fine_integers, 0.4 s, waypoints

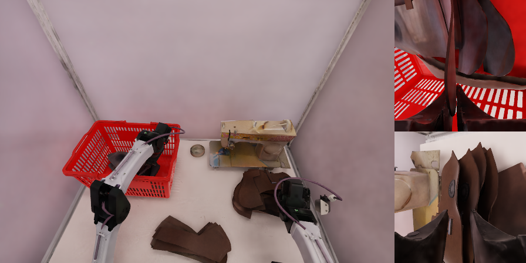R 296 -419 148, 55 -63 -55, -70 0 -71, 25. L 459 204 158, 43 33 -84, -32 -81 -49, 2. Camera -68 -22 878, 71 -2 -71, -3 -100 0
29561,-41936,14777,-16075,21654,-14510,2541,45900,20413,15809,-25879,5850,-4976,190

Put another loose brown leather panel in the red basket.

29410,-41975,14708,-16067,21757,-14501,2606,45880,20221,16004,-25919,5835,-5016,0
